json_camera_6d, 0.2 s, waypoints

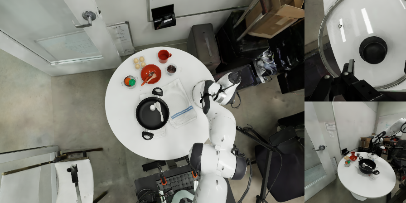R 435 -66 1198, 2 18 98, -99 -14 4, 75. Camera 1287, -1 -17 -99
{"arm": {"position": [0.435, -0.066, 1.198], "rotation": [-0.142, 0.974, -0.178, -0.990, -0.136, 0.044], "gripper": 0.075}}

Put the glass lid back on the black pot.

{"arm": {"position": [0.434, -0.069, 1.208], "rotation": [-0.130, 0.977, -0.169, -0.992, -0.127, 0.025], "gripper": 0.075}}
